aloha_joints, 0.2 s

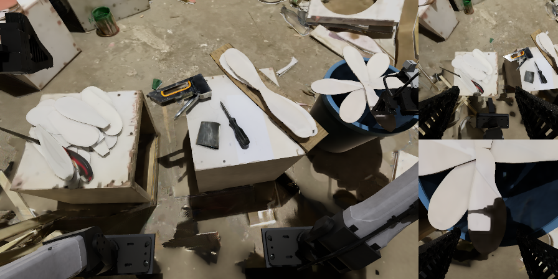R joints -46 135 108 -60 -9 -46, 343 -549 8, 15 6 -99, -1 -100 -6, 93. L joints 13 76 98 -84 7 10, 274 274 307, 47 -1 -88, 1 -100 1, 94. Camera 43 7 545, 39 -3 -92, -4 -100 2
[0.223, 1.334, 1.718, -1.463, 0.116, 0.171, 1.00, -0.801, 2.358, 1.894, -1.045, -0.151, -0.795, 0.99]

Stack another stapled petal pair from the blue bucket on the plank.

[0.223, 1.334, 1.718, -1.463, 0.116, 0.171, 1.00, -0.787, 2.371, 1.856, -0.973, -0.147, -0.765, 0.99]
